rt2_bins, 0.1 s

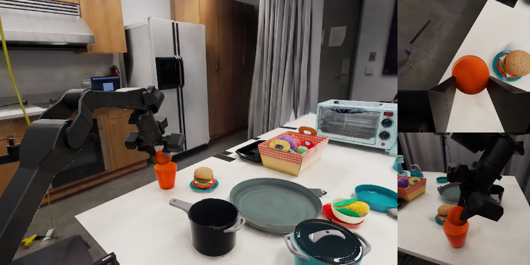R 482 334 125, 43 30 -85, 57 -82 0, 40. Camera 128 -326 403, 59 76 -27, 78 -63 -4

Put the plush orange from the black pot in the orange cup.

0 128 128 128 128 128 128 154
